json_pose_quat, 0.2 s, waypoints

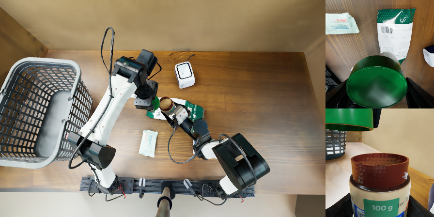R 337 -1 145, 70 71 -8, 72 -68 15, 65. L 328 68 233, -1 -23 -97, 98 -18 3, 67. Camera 55 7 898, 35 2 -94, 3 -100 -1
{"right": {"position": [0.337, -0.001, 0.145], "rotation": [0.217, -0.654, -0.334, -0.643], "gripper": 0.065}, "left": {"position": [0.328, 0.068, 0.233], "rotation": [0.086, 0.763, 0.636, -0.078], "gripper": 0.067}}

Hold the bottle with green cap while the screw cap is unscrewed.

{"right": {"position": [0.330, -0.030, 0.136], "rotation": [0.232, -0.657, -0.337, -0.633], "gripper": 0.025}, "left": {"position": [0.327, 0.062, 0.235], "rotation": [0.109, 0.760, 0.630, -0.113], "gripper": 0.027}}
